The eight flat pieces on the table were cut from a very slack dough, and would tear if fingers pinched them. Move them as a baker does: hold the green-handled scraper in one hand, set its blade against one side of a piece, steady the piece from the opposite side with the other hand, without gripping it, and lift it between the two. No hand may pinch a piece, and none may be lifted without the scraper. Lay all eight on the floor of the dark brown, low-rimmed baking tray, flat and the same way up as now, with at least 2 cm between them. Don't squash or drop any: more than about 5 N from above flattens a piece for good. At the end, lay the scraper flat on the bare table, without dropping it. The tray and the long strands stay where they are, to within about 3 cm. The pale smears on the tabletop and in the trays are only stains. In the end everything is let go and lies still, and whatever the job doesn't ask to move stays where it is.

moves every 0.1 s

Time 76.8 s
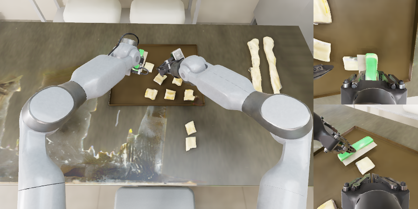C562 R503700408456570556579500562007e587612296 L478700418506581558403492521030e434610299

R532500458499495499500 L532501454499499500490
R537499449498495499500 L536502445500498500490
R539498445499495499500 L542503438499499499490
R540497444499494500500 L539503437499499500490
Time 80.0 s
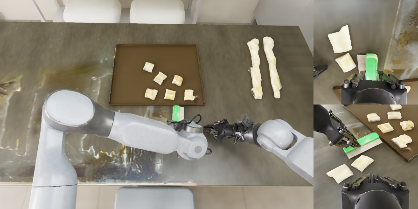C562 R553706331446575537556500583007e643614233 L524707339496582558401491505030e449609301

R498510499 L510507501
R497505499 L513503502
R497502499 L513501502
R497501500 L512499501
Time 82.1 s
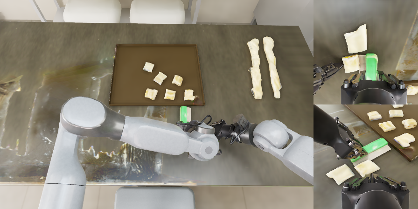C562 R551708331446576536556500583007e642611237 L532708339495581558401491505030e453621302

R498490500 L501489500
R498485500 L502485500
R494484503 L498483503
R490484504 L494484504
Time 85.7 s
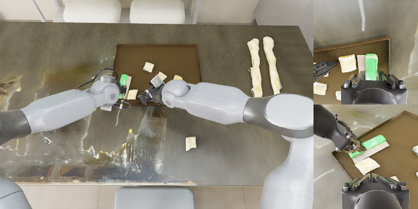C562 R479707372449576541564501577007e585605296 L458707383503581558401493514030e399610283

R506501505 L496499501
R506501504 L496500501
R506501504 L496500500
R505501504 L496500500
R504500504 L497500501
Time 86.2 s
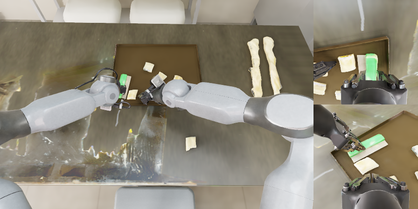C562 R480707372449576541564501577007e585605296 L457707384502581558401493514030e399610283

R503500503 L498500500
R502500501
hold
hold
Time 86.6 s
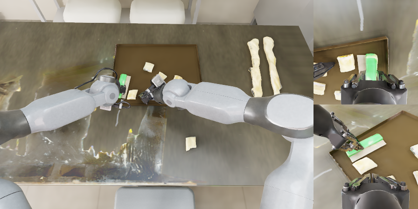C562 R481707373450576541564501577007e585605295 L457707384502581558401493513030e399610283

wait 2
R500496500 L501496500
R500491500 L502491500
R500486500 L505486499
R499482499 L507483499
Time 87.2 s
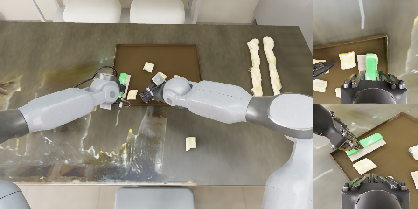C562 R481704372450576541564500577007e586603295 L458704383501582558401493513030e399608282

R503485496 L509487496
R507489493 L511490493
R518495485501501501500 L519496484
R526498479 L527498478
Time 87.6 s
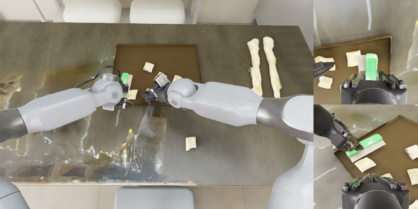C562 R486700368450575542564500577007e593600291 L462700379501581558401492512030e399606282

R537500469500502501500e538491478 L539500467
R544498464501503502500 L545500461
R549499460 L549500458
R550500459500502502500 L548501457500501501490
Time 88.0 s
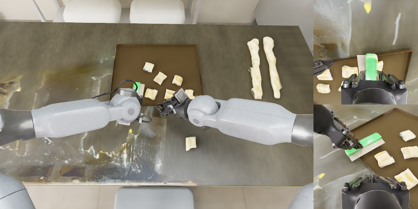C562 R503701353450574544566499575007e610598279 L478700364500581559401492511030e405606286

R549498461501503502500 L548502456
R549499460501504502500 L549502456
R548499460501504502500 L547502457
R549499459500503502500e550523434 L547503457
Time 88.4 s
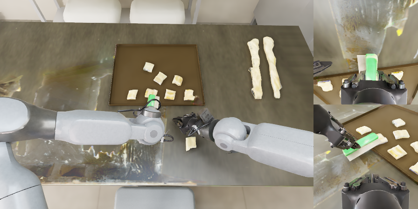C562 R523701337451573547568498573007e629602259 L496700347499581559401491511030e418606293

R549500460500503503500e548533424 L547504457
R547499461501504504500 L547504457499501500490
R543500464501505504500 L543503461e550494512
R536498469501505504500 L539503465e548491508
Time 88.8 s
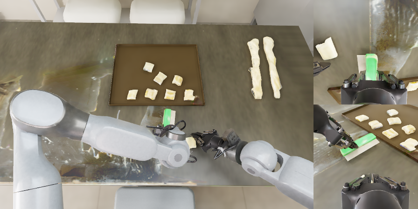C562 R542703321451572549570498572007e644618227 L514701331499582558401492511030e435606298

R528497477501504504500 L528500475
R521495484501503505500 L523501479
R515496490501503504500 L516502486
R510498494501503502500 L511502491e518493500
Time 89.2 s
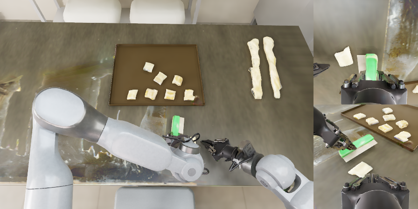C562 R550702314451570551572500570007e644638204 L521702323500582558401491512030e445605300

R504499496e499497492 L505501496e512492499
Re502491500 L503499500
R500502498
hold
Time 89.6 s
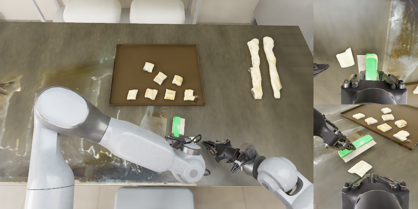C562 R551702314451570552572500569007e643637202 L522702323500581558401491511030e447603299

hold
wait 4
R499504501 L501504500
R499508501 L502508500
R500514500 L502512500
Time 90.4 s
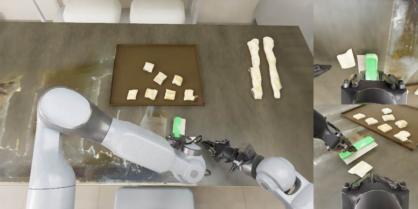C562 R550703314450569552572500569007e644636203 L523704323500581558401491512030e449604300

R500516500e503486512 L502514500
R499514500e503485513 L505512499e512505501
R498512498 L508509498e514504501
R498507499 L509504499
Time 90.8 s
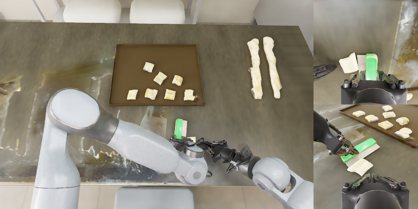C562 R549707315450569552572500569007e645632207 L526707323500581558401491512030e452606300

R498504499 L508502499
R498502500 L507501499
R497501500 L507500498e501519503
R497500500 L505500498e500515502
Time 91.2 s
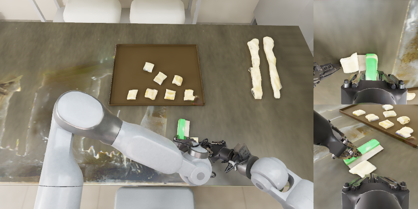C562 R548708315451570552572500569007e645631209 L528708323500581559401491512030e453610301

R497499499 L503501499
R498499499
R498500499
R498500499
R498500499
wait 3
R499497499 L501497499
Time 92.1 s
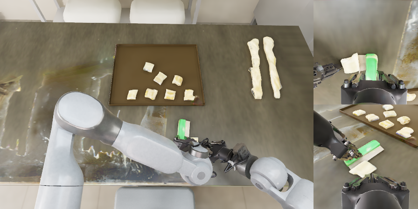C562 R548708315451570552572500569007e645630209 L529708322499581558401491512030e453612301

R499495499 L501494499
R498489500 L501488500
R498485500 L502484501
R496483505 L499483505
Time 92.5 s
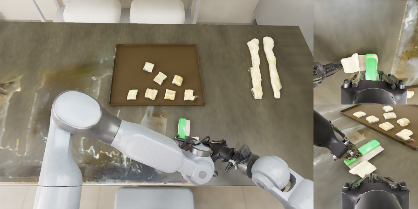C562 R548705315451570552572500569007e645631208 L528705322499582558401491511030e453610301

R492484508 L496484508e495480496
R487488515 L491488516e489479496
R483491521501500500500 L486491522
R476496528 L480496529500501500490
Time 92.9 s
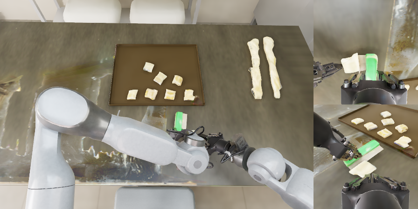C562 R544700320451569553574501567007e645625218 L525700328499582558401491512030e447604300

R472498533500500499500 L476499535500502500490
R469500536 L472500538
R466500538501499498500 L470500539501501500490
R465500540 L469499541501502500490
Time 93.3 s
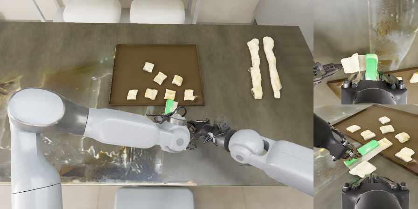C562 R531700337452570554576501565007e637610248 L512700345502581558402491515030e433603297

R465500539500500499500e469490557 L468500541
R465499540e468495551 L469499541500501499490
R465500540501500499500 L468499541
R464499541501501499500 L468498542501501500490
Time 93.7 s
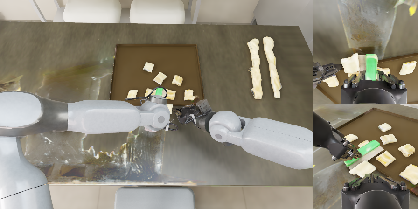C562 R519700353454570554577501564007e624606268 L500700362504582558402492518030e422603294

R465500541 L469499542
R465499541501500500500 L468499542500501500490e483505494
R465499541501501500500 L468498542e485506495
R464499541 L468499542500500499490
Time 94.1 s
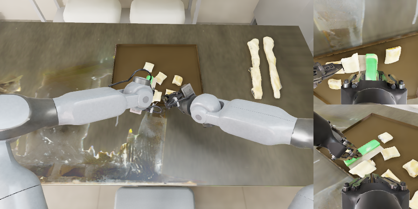C562 R506700370455570556578501562007e610606282 L488700379505582558403492521030e416605292

R465499541501501500500 L468500542
R464500540 L467500541500501500490
R464500539500501500500 L467500541
R467499535 L471500536500500499490
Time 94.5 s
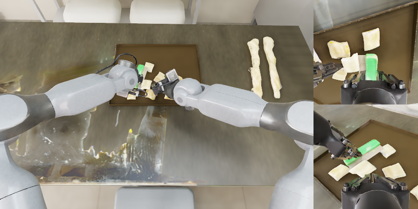C562 R494700386457570557580500560007e595609292 L476700395507582557403492523030e414606292

R471499531501501500500e467512516 L474500532
R476500524e474512512 L480502525500500500490
R481501519 L484502520e509497503
R487506512 L490507513e509496504
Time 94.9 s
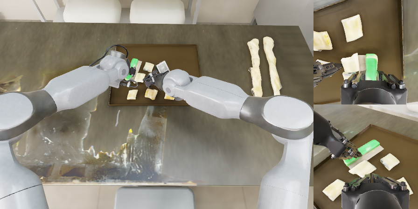C562 R487701395458570558581500559007e585612297 L469701405508582557403493524030e416607293

R490509508 L493509509
R494512503 L497512504
R496514500 L500514501
R498512499 L501511500
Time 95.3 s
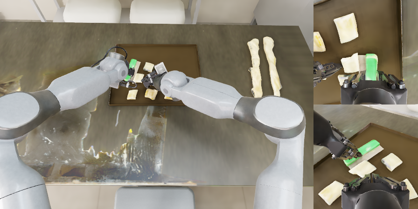C562 R485705396457570558581500559007e582615298 L467705406508582557403493523030e417609294

R499509499 L500508500
R500505499 L498504501e504495501
R502503499 L496503502e504494501
R505501499 L490500504
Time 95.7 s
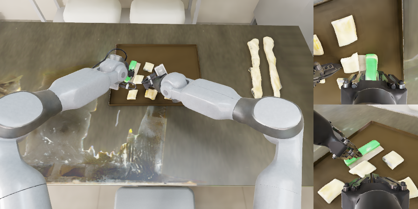C562 R485707396457570558580500560007e582616298 L467708406508582557403493524030e419609294

R509501498 L486499505
R509500500 L487498503
R507499503 L491498502
R504499503 L496499501
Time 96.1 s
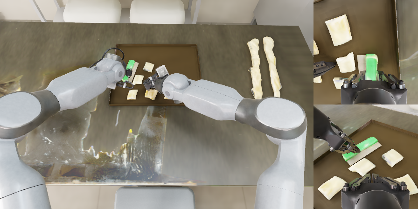C562 R486707395457570557580501560007e584616298 L464708407508582557403493524030e418608294

R504499503 L496499501
R504499503 L496499501
R504499503 L496499501
R503500503 L497499501
R502500502 L498500500
L498500500
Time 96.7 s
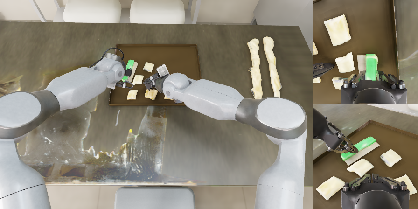C562 R487707396457570558580500560007e584616298 L463707407508582557403493524030e418608294

hold
hold
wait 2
R500496500 L502495500
R500491500 L503491499
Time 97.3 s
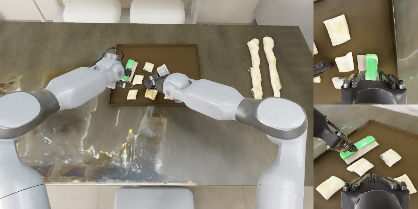C562 R487707395457570557580500560007e584615298 L463706407507582557403492523030e417608293

R500484500 L504486499
R499481500 L504484498
R501483500 L496487498
R502485499 L489491496
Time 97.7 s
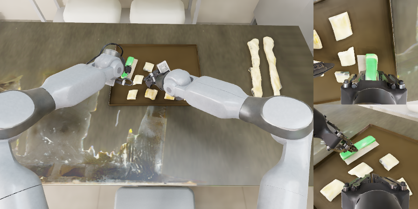C562 R488701395457570557580500560007e586612297 L463701407508581558403493523030e415604292

R507486496500501500510 L474497491500499499490e485488489
R510485494500501500510 L465500488499499498490e479488486
R514482491500500501516 L449501484499497498490
R517479490500500501511 L441501481499496497490
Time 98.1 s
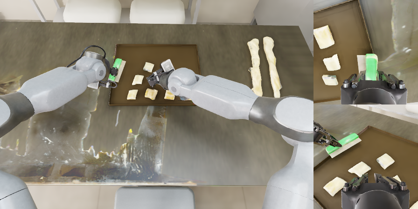C562 R492695392458570557580500559022e591609294 L445700402508581557402496520030e405601285

R518479491500501500515 L443504481499497497490
R516481492500501500510 L450507483499498498490
R512484493500500501511 L462507486499498498490
R510487495500500501506e508485492 L469506489
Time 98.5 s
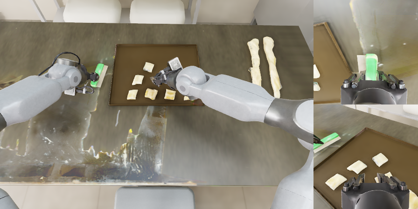C562 R498689389458570557581500559036e597605290 L426703395509582557401499517030e394601276

R506491496500500500505e503485495 L481503493
R504494498 L488502495500499499490
R501497498 L496507498e502498501
L499513499e505500505
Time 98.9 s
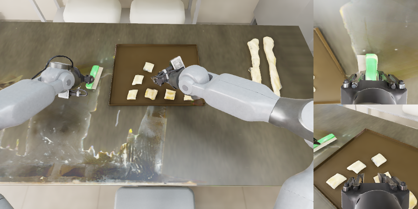C562 R500687388458570558581500559039e598601289 L421705394509581557401500516030e392601274

L501514499
L501512500
Re497492499 L501510500
Re496492499 L501507500
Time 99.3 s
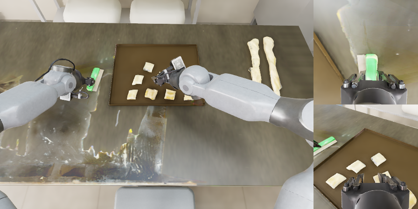C562 R500687388458570558581500559039e598600289 L421709394509582557401500516030e392603275

L502504500
R498500500 L502502500
L501502500
L501502500
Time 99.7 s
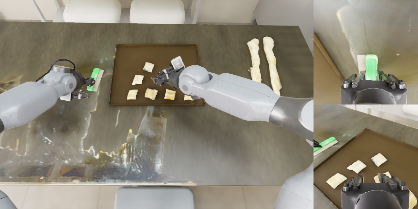C562 R500687388458570557581500559039e597600289 L421709394509581557401500516030e392603275

L501502500
L501502500
L501502500
hold
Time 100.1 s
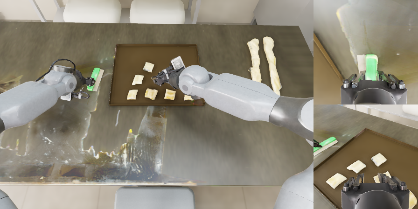C562 R500687388458570558581500559039e597599289 L421709394509581557401500516030e393603276

L501501499
L501501499
L501501499499500500520
L501501499500500500520
L500496499500500500518
L499491499500500500505
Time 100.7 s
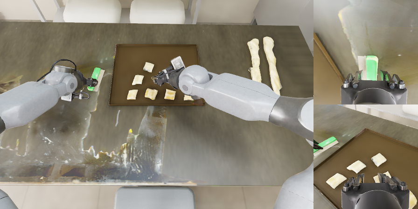C562 R500687388458570558581500559039e597599289 L422709393509582557401500517048e393602275

L498480498
L498474496
L499469492
L499469487
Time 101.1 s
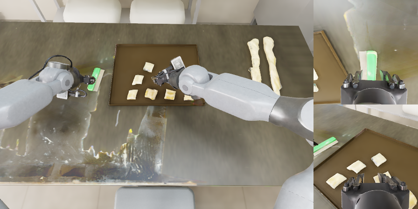C562 R500687388458570558581500559039e597599289 L421701391509582557401499517049e390599272

L499473488
L500478490
L499485494e499488492
L499489497e502488496
